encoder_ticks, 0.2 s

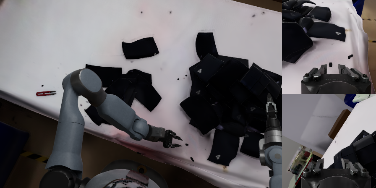R joints -53 16 15 100 133 0 14, 634 -434 302, 95 11 -30, -20 -54 -82, 45. L joints 153 71 -72 -106 -80 -8 -14, 339 -151 55, 15 -76 -63, -98 -20 0, 29. Camera 131 -2 1228, 31 12 -94, 37 -93 0
1444,2226,2216,3180,3564,2051,2202,45,3784,2850,1231,839,1136,1958,1893,29

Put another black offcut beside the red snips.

1444,2226,2216,3180,3564,2051,2202,46,3816,2888,1218,888,1126,1960,1889,30
